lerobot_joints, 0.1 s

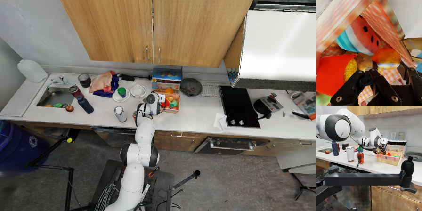R joints 9 56 2 -64 -12 160 51, 901 172 272, 62 8 -78, 37 85 38, 45. Camera 188 -96 1340, 49 18 -85, 36 -93 1
{"j1.pos": 9.2, "j2.pos": 56.3, "j3.pos": 2.2, "j4.pos": -64.1, "j5.pos": -12.3, "j6.pos": 159.7, "j7.pos": 51.0, "grip.pos": 51}

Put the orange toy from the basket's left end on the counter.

{"j1.pos": 7.8, "j2.pos": 46.7, "j3.pos": 3.0, "j4.pos": -74.1, "j5.pos": -12.3, "j6.pos": 159.9, "j7.pos": 50.1, "grip.pos": 6}
